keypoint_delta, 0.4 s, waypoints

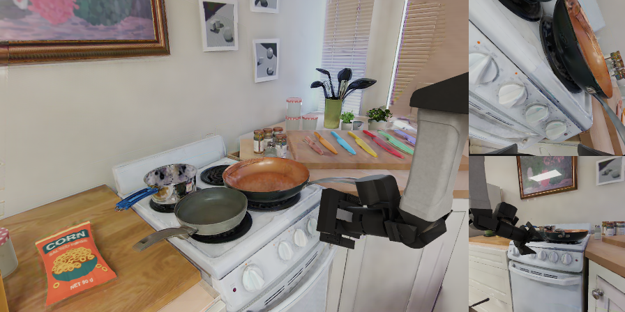R 236 418 607, -45 40 80, 28 -78 55, 74. Camera 438, -2 34 94, 100 7 0

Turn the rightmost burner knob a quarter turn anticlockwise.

R505523510503502500488495496
